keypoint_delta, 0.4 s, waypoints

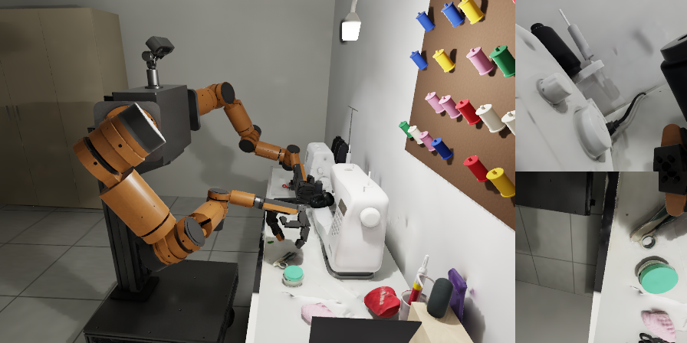R 114 628 977, -7 96 -26, -78 11 61, 52, tips -96 -74 149, -104 -126 153, -81 -145 152, -37 -90 42, -19 -109 35. L 322 656 1435, 95 31 7, 13 -16 -98, 23, tips -95 75 148, -105 124 142, -65 121 140, -37 91 42, -19 109 34. Camera 715, 0 34 94, 100 0 0

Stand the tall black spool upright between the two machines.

R500500500497501503504500497t499501501m500500500r500500499l499500499 L502506499499500505500499496t499499501i500500500m499501500r500500499l500500500
